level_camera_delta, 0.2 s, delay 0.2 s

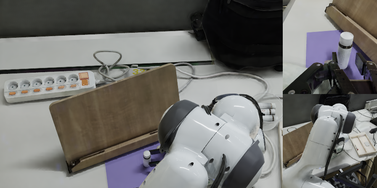R 37 1322 634, -92 39 3, 3 0 100, 38. Camera 1365, 0 83 55, 100 0 0

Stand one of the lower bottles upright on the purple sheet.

R517480497499499499506
